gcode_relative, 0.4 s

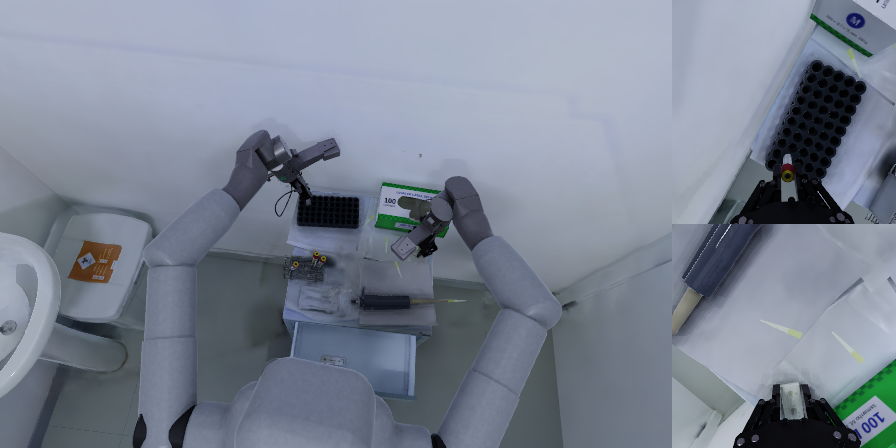R 504 -226 20, -13 12 -98, 71 70 -1, 24. L 619 101 84, 14 -29 -95, -87 -50 3, 15. Camera 55 -23 1147, 41 3 -91, 11 -99 2

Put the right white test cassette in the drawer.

T1 G91 G1 X1.2 Y-1.2 Z19.0 A0.0 B0.0 C0.0 S11.3
T2 G91 G1 X0.0 Y0.0 Z0.0 A0.0 B0.0 C0.0 S0.0
